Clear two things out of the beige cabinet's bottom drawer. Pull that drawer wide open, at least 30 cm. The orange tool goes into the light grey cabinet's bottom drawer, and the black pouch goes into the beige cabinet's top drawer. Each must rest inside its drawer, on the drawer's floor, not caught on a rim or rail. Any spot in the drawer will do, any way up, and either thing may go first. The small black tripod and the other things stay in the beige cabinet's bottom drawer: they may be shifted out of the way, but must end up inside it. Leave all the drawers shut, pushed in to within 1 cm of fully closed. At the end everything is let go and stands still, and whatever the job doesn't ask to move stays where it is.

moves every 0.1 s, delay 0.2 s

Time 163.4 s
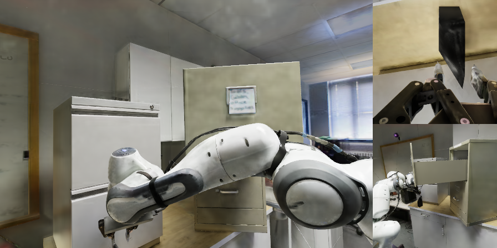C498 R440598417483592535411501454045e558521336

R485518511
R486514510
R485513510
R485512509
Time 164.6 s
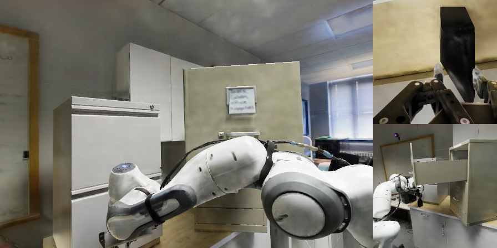C498 R438610420483592535411501454045e554526339

R486502507
R486502507502499502460
R486502507502499502460
R488502506501499501460
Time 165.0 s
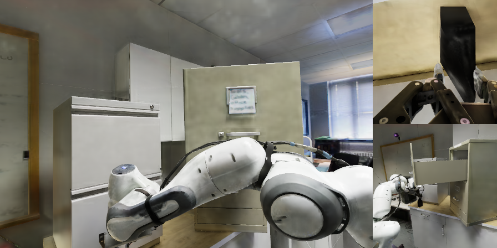C498 R438610421483592535411501454043e553527339

R492502505501499501468
R495501504501499500478
R499500502500499500484
R500501500500499499485
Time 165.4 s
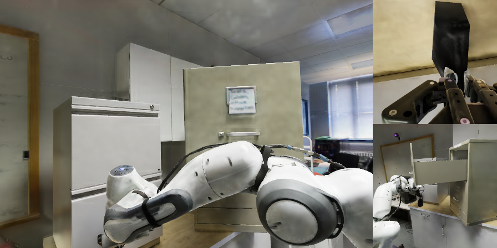C498 R435611422481591536411500454015e552529340

R501501500500499499486
R502501499500499499486
R502501499
R502500499
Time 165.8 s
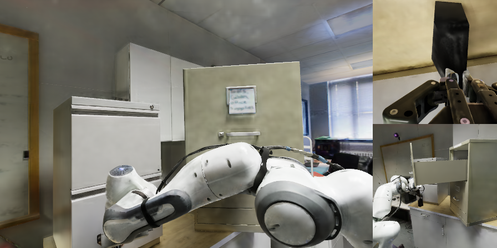C498 R434611423481591536411500454014e551530340

R502500499
R502500499
R502500499
R502500499
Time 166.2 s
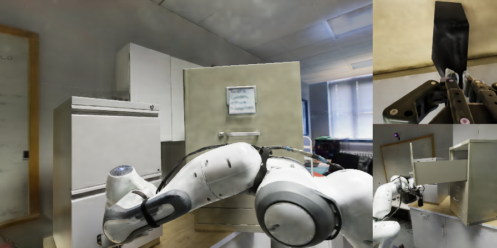C498 R434611423481591536412500453014e552530340

R503500499
R502500499
R502500499
R502500499
R502500499
R502500499
R502497499
R502493499
R505478496501500500490
R507464493502500501490
R511443487504499502490
R515427482506498503490
R521419478507497503490
R526418476508496504490
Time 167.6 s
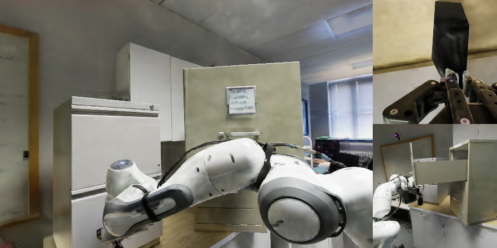C498 R434603422479590537412499453014e554527339

R528421476509496504490
R529424477509496505490
R528426477509496506490
R527426477509496506490
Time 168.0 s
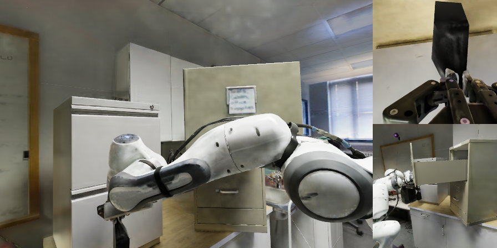C498 R438576416473586544415500448014e564515333

R525426478509496507490
R524426478509496508490
R524426478509496508490
R523426478510496508490
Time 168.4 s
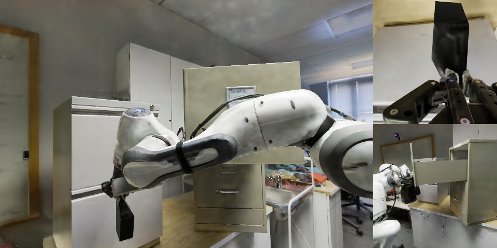C498 R442557411467581549418501443014e574507329

R523426478510496508490
R522427478509496508490
R518449483506498506490
R513471488504499504490
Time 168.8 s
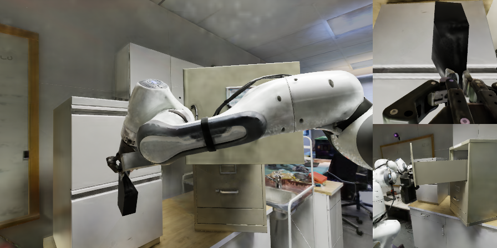C498 R447535406459574554421501439014e585502325

R508489492503500502490
R503498494
R501498494
R501496494
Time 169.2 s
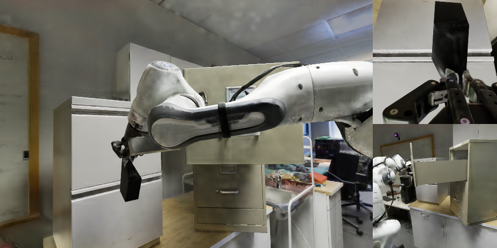C498 R450525404456571555422500438014e591500324

R501494495
R501495496
R501496498
hold
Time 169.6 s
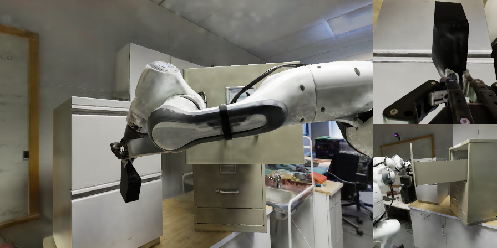C498 R450525403457570557421501438014e591500324

hold
R498501501
R498501501
R498500502
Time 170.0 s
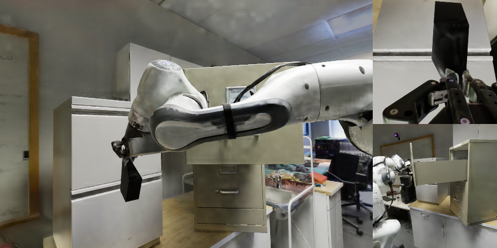C498 R451524402456569557421500438014e593500324

R499499502
R499499502
R499499502
R499499502
R499499502
R499499502
R499499502
R499499502
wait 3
R500488501501501501490
R502476502503502501490
R506455504505504503490
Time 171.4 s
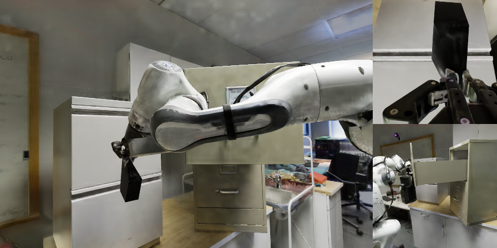C498 R451524402455569557421500438014e593500324

R511439505507506504490
R515429505508508504490
R518425503508508503490
R518424501508509503490
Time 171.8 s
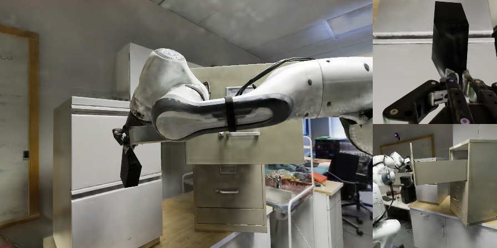C498 R451511405453563562420500440014e593500324

R517425501508509504490
R515425502508509504490
R513426503508509504490
R512427504508509504490
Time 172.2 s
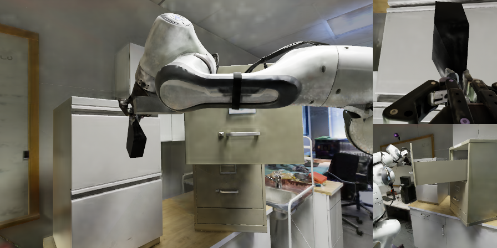C498 R457487406454554571416501445014e592500323

R510428504508509503490
R513432504508507503490
R515435505508505502490
R522442506507503501490
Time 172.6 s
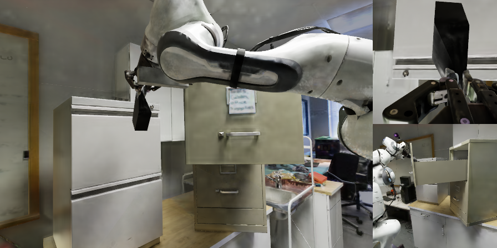C498 R462464408456545578412499452014e588501323

R528446508507502500490
R535454508506499499490
R540460508504497499490
R543470506502494498490
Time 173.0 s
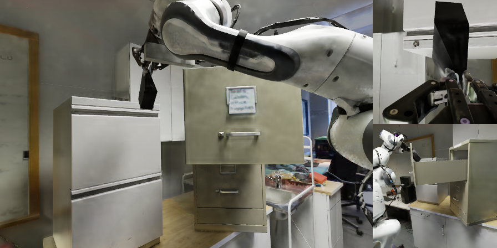C498 R469446409457536582411499454014e584502324

R546477504501491498490
R538486502500491498490
R538494501499489497490
R539501501499487496490
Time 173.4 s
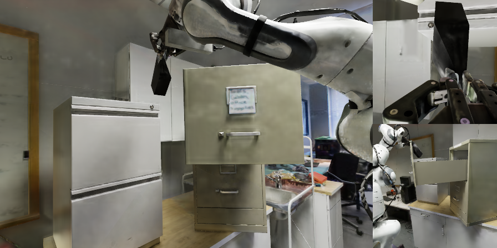C498 R481434411454532583412500452014e589501325

R538504501499487496490
R542508500498486497490
R544511498498484497490
R546513498498483496490
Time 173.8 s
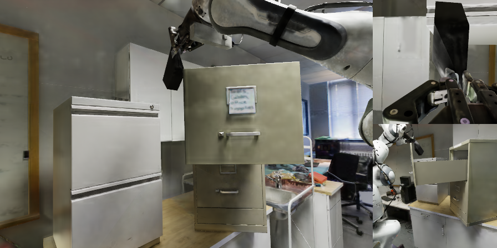C498 R493430413448533579416501445014e601498324

R533514496498486497490
R532515495498486497490
R531516493498485497490
R535516494498483497490
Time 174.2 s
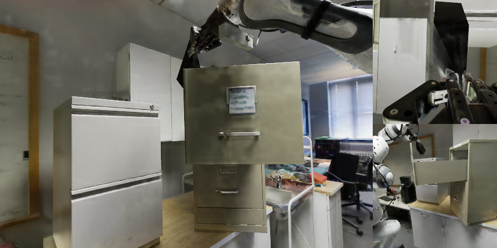C498 R508429414441534573422501437013e615497323

R528514494498485497490
R531513493498485497490
R532514493498484497490
R536515493498483496490
